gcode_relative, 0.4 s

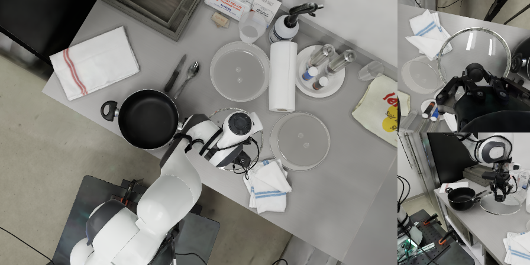R 516 -232 187, -6 -5 -100, -1 100 -5, 46. Camera 394 -134 1544, 7 2 -100, 33 -94 1

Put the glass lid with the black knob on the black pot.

G91 G1 X-5.1 Y46.9 Z6.8 A0.7 B-0.5 C0.3 S5.2
